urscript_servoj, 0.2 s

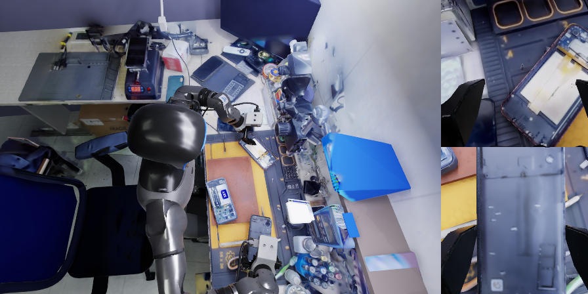R joints -48 -85 47 -1 38 14 63, 255 -201 80, 8 50 -87, 98 -17 -1, 71. L joints -2 67 12 -33 -90 56 34, 268 210 65, 69 -12 -71, -16 -99 1, 81. Camera 135 -167 800, -1 40 -92, 100 2 0
servoj([-0.8417, -1.4767, 0.8201, -0.0171, 0.6663, 0.2394, 1.1026]) # right
rq_move(34) # right
servoj([-0.0362, 1.1661, 0.2122, -0.5716, -1.5751, 0.9700, 0.5977]) # left
rq_move(3) # left

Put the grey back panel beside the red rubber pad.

rq_move(161) # right
servoj([0.0269, 1.1537, 0.3161, -0.5163, -1.6118, 0.9420, 0.6687]) # left
rq_move(0) # left
